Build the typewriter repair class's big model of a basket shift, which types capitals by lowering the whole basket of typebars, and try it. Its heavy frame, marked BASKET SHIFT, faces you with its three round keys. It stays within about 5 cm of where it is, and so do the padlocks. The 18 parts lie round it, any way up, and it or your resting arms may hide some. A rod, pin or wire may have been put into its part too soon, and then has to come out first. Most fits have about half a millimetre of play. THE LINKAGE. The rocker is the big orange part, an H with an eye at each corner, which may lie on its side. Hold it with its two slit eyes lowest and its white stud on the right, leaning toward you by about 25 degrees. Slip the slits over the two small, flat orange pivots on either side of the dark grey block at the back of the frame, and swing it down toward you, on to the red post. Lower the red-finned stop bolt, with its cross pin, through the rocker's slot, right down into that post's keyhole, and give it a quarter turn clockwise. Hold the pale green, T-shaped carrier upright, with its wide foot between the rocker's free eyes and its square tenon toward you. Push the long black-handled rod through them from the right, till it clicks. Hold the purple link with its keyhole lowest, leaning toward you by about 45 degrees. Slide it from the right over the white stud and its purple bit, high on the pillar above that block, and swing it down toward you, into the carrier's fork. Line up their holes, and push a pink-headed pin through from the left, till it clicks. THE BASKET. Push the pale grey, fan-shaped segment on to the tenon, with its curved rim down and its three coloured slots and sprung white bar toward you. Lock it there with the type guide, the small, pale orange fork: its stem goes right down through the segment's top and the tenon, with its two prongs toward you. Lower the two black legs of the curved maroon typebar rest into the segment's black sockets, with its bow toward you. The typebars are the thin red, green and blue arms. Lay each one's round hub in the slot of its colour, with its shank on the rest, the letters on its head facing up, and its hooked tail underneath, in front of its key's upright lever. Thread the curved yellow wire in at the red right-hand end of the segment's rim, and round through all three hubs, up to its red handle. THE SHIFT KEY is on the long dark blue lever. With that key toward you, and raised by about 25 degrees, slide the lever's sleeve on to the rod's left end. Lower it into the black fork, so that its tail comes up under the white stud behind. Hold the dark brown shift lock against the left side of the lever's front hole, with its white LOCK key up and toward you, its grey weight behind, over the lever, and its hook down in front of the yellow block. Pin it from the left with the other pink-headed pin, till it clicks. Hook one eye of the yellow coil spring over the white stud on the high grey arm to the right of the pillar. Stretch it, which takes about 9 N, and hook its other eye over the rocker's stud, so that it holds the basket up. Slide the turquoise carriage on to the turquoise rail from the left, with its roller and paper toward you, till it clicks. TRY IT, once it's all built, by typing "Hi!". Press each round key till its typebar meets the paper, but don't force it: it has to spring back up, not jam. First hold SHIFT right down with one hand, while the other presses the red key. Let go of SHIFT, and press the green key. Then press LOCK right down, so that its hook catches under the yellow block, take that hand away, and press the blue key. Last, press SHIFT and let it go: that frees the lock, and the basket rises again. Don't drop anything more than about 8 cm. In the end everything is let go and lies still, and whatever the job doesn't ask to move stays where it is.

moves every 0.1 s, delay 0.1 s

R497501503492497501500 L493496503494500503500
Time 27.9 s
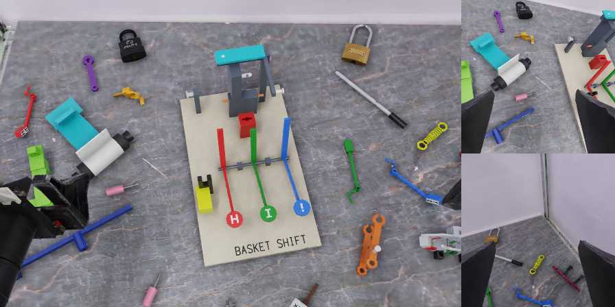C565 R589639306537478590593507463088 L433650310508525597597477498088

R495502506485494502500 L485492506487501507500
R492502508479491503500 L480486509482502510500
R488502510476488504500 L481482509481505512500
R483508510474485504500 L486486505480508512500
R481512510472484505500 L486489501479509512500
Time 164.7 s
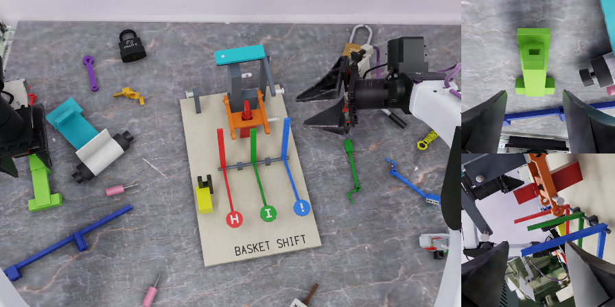C565 R529690360409536519529590467060 L399704337500600503597500526059

L504517495497501499500
L503518495498501499500
L503519495
L503517494
L503517495
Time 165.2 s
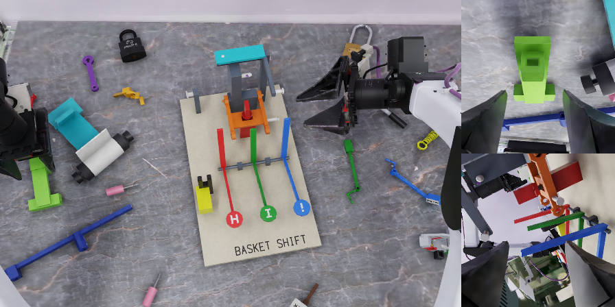C565 R529690360409536519529590467060 L399708336500600503597499526059

L503517496
L503516495
L503517494497501499500
L503517494497501499500
L503516494497501499500
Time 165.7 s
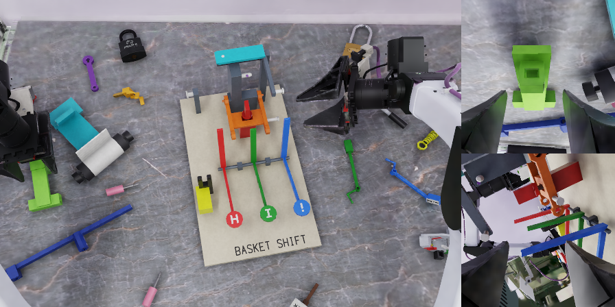C565 R529690360409536519529590467060 L399710337500600503597499526059

L503514494
L503511494
L503509494
L503509493
L503509493
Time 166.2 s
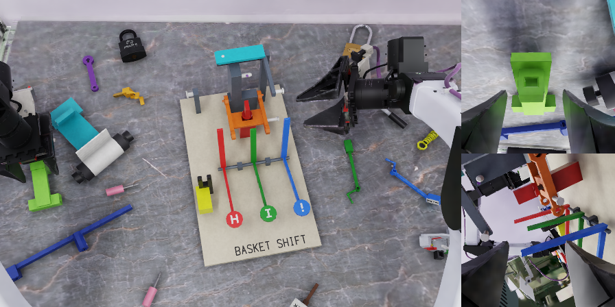C565 R529690360409536519529590467060 L400712337501600503597499526059

L502508494
L502505496
L501502499
hold
hold
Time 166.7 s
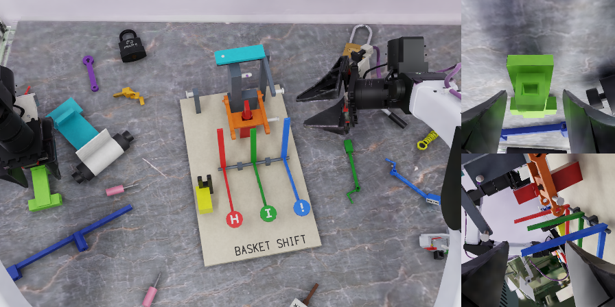C565 R529690360409536519529590467060 L400714335501600500597499526059

hold
L500499500501501500460
L500498500501501500460
L500489500501500500460
L500480500501500500473
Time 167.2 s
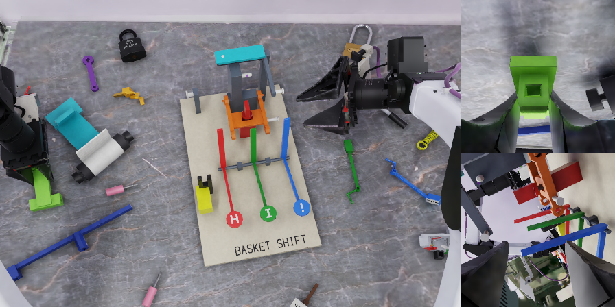C565 R529690360409536519529590467060 L400714335501600500597499525028

L500471501501500500473
L499463502502500500473
L499465504
L499471503503500501490
L499476501
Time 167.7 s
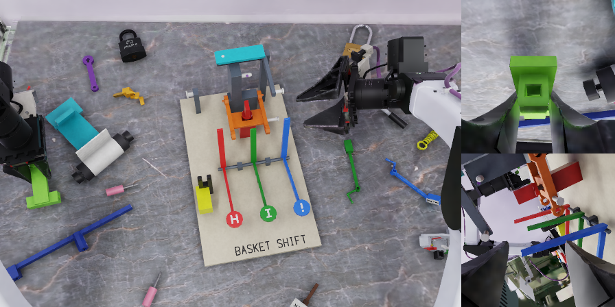C565 R529690360409536519529590467060 L400710335502600499597498525028

L499479503503500501490
L498479505504500501490
L498479506504500502490
L498481505504500502490
L499486503503499501490
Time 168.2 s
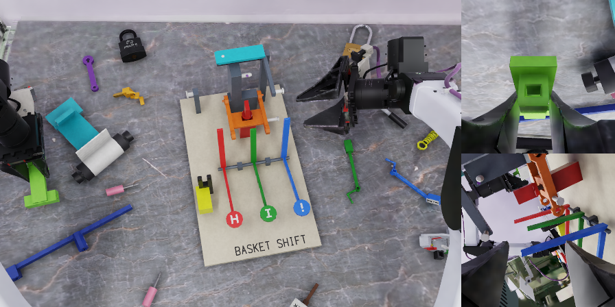C565 R529690360409536519529590467060 L400706336501600501597498525028

L499494500
hold
L499504499
L499505500
L499504500
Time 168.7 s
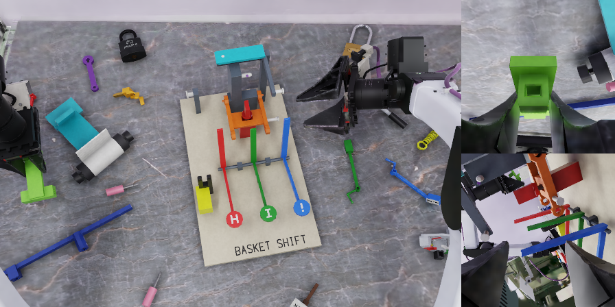C565 R529690360409536519529590467060 L400704336501600502597498525028

L499504500
L499504500
L499504500
L499504500
L499504500
L499504500
L500504500
L500504500
L500503500
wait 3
R508502501504498496486 L512494493505501501490
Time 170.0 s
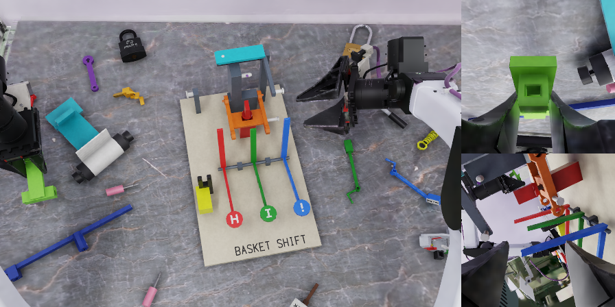C565 R529690360409536519529590467060 L400704336501600501597498525028

R517504501507496492486 L524488487509500503490
R523505502509494489490 L532481483513500503490
R528509503510493486500 L538467490519501504490
R530518500509493485500 L538462500524500505490
R528524495506492484500 L537467501524499504490
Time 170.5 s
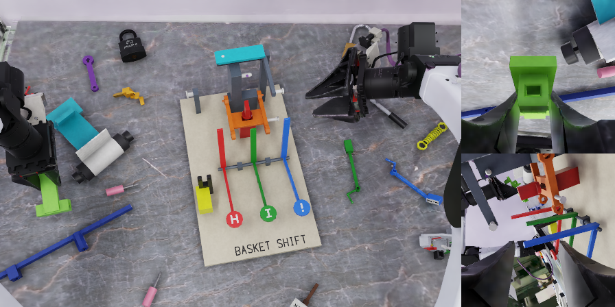C565 R535687362411542520539591483047 L412700329499599512597499523028

R527526493506491484500 L538471501522499504490
R527523494507491483500 L538473501521498503490
R527521495507491484500 L536474503520498503490
R529520495507491484500 L536473505521497503490
R530520496508491484500 L536471506522497503490
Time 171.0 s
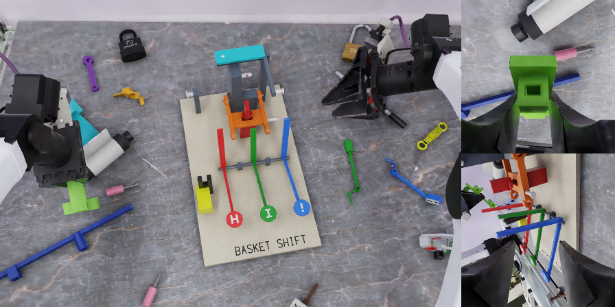C565 R544690362417554517554584498047 L428691326495594533598498520028

R529521496507491484500 L535472506522497503490
R530520496507491484500 L535471508522496503490
R530520497507490483500 L534470510522496503490
R530519497507491484500 L533471512522495503490
R530519497507491484500 L533471513522495503490
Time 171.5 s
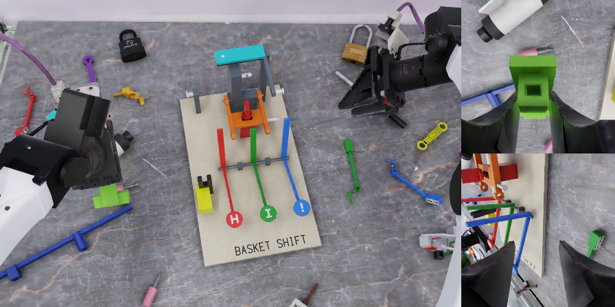C565 R553692363426565518567573516047 L444683326492585552598499517028

R531518497508491484500 L533468515524495502490
R531516498508491484500 L532466517524495502490
R531514499509491483500 L533462520525495501490
R531512499510490483500 L534459523526495501490
R531510500510490483500 L535457526526495500490
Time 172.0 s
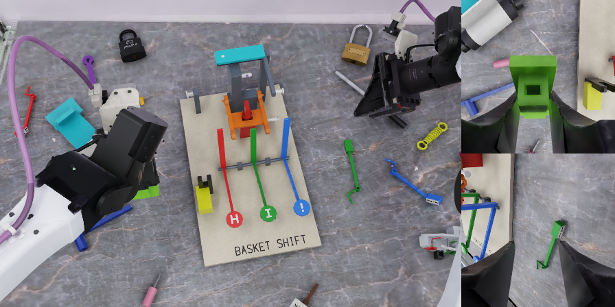C565 R562697363435574518575559530047 L458677328489573568599501516028

R532508500511490483500 L537458528526495500490
R533506500511491483500 L537459528525495501490
R532504499511491484500 L536459528525495501490
R532502499512491483500 L536457529525495500490
R533500501514491483500 L535456529526496500490
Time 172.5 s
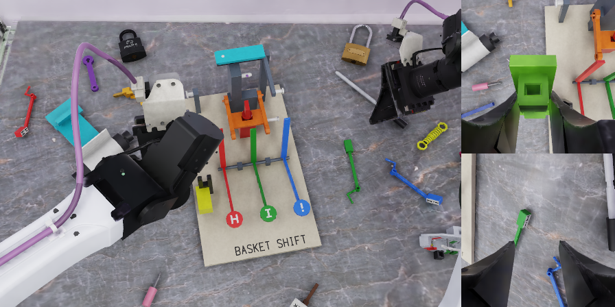C565 R571701362445581519579543544047 L473669334487556582599502515028

R532499502514491483500 L534455529525496499490
R533499504515491483500 L535454529525497500490
R533499506515491483500 L535454529524497500490
R532500505514491484500 L533455527523497501490
R526499505511493486500 L523461521519497500490
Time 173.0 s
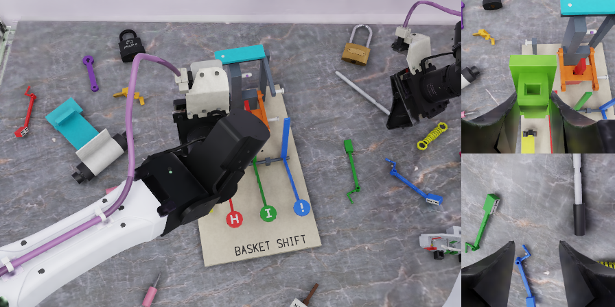C565 R580702362456586526579524557047 L487662343486537592599501515028

R523498505510494488500 L518463519517497500490
R521497504508495489500 L514464517515497499490
R519497503508496490500 L515465517514497499490
R519496503507497491500 L515468514512498498490
R517496502506497491500 L513472511511499499490
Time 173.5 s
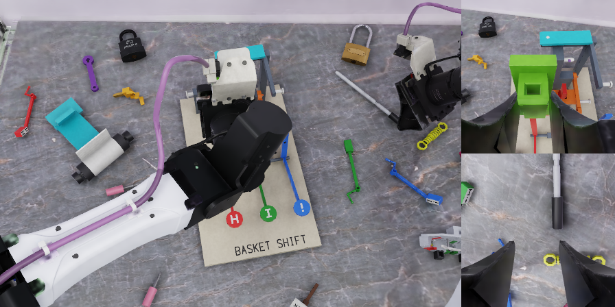C565 R585704363461587530576512564047 L493657349484525595599501516028

R515495503506498492500 L511474509510499498490
R514496502505498493500 L510474508509499498490
R513496501505498493500 L510475507509499498490
R514495501505499494500 L510475507509499498490
R513495500505499494500 L509476506508499498490
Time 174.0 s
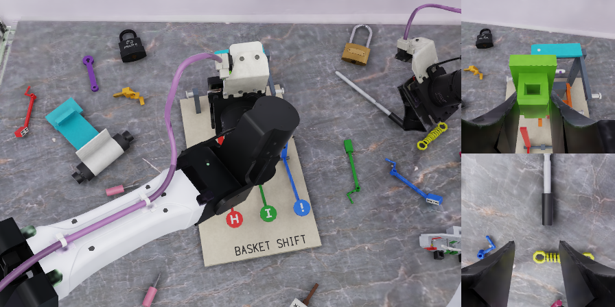C565 R587704364464588532574506567047 L496655352484520597599501516028

R511494501504499495500 L507477505507499498490
R510494501503500495500 L505478503506499497490
R508494501503500496500 L503480501505499497490
R508494501502501496500 L503481501505499497490
R507494501502501497500 L503481501505499497490
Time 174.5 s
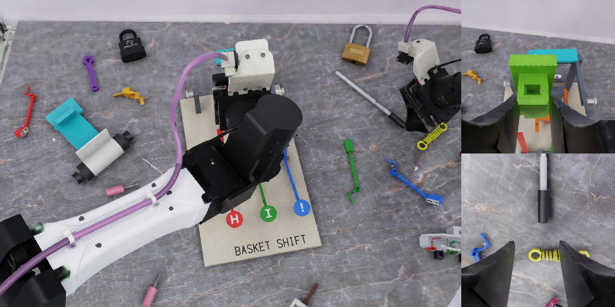C565 R588704364466588533574503567047 L497654353484518597599501516028

R506494500502501497500 L503481501505499497490
R505496500 L503483500504499498490
R503499499 L502489500503499498490
L500495499
R500503499
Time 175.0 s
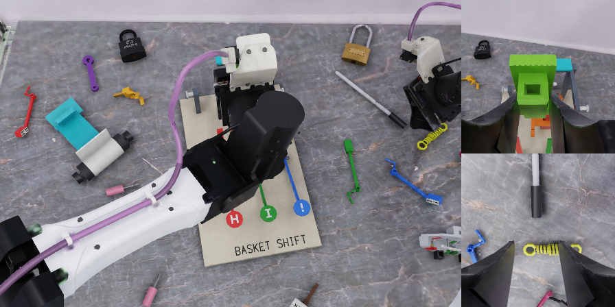C565 R590702364469588536574499567047 L498649353483514598598498517028

R499502499
hold
hold
hold
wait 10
R498504501
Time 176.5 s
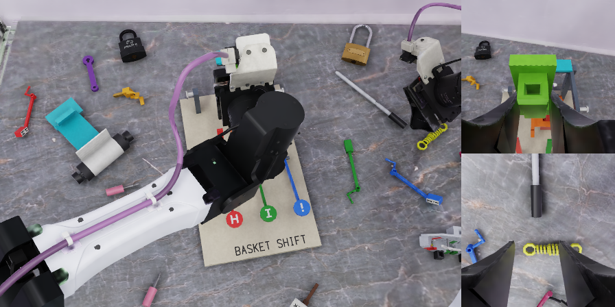C565 R590702364469588536574499567047 L498649353483514598598498518028

R497506501
R496509502499499501500
R496508502
R496510503
R496512504
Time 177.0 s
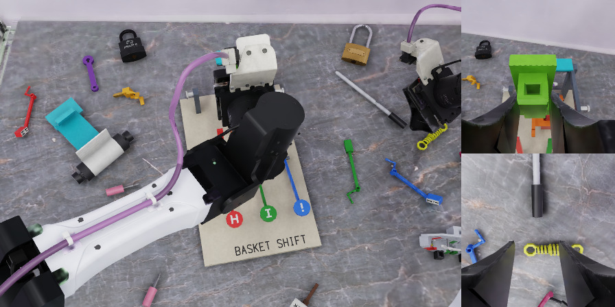C565 R590703364469588535574500567047 L498649353483514597598499518028

R496513504
R496516504
R495519503499499501500
R495520502
R494520502
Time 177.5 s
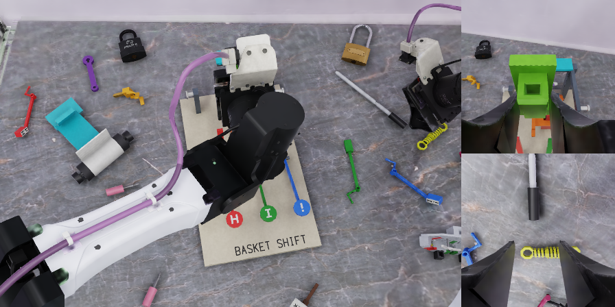C565 R590704364469588537574498567047 L498649353483514598598499517028

R494519504
R494518505
R493519504
R492520503498498502500
R492519502498498502500
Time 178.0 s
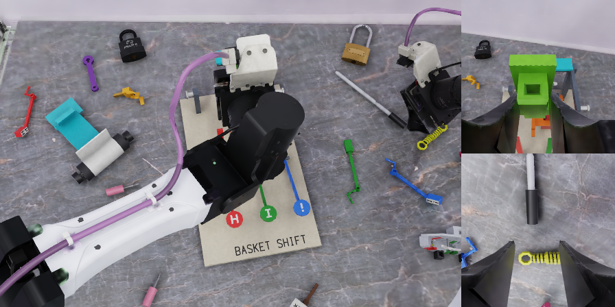C565 R590707365469588537574498567047 L498649353483514598598499517028

R491520503498499502500
R491520503
R490518503
R490518503
R490518504
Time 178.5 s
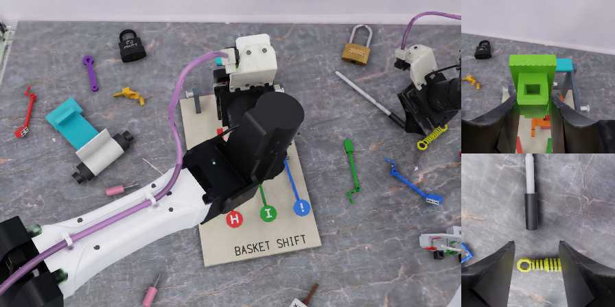C565 R590710366469588537574498567047 L498649353483514598598498517028

R490517503
R490518503498499502500
R490518503
R491517503
R490518503498500502500
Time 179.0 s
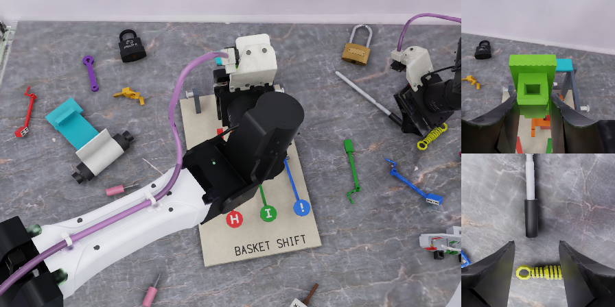C565 R589712367469587537573498568047 L498649353483514598598498517028

R490519503498500502500
R490517503498500502500
R491515502498500502500
R492513501498500502500
R492512500498500502500
